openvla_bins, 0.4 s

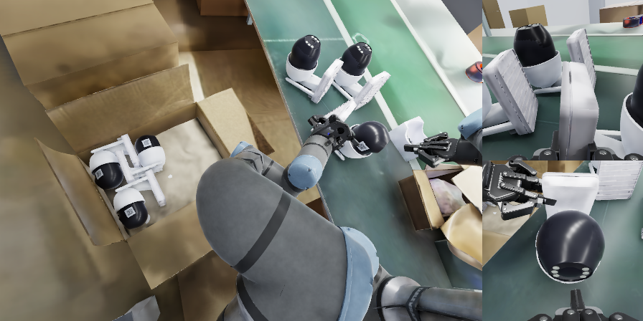R 504 -38 745, -62 -10 78, 62 -66 42, 0. L 299 -127 820, 48 -52 71, 71 70 3, 25. Camera 736, 21 -37 -91

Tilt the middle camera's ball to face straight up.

111 123 143 108 149 120 1 128 128 128 128 128 128 0
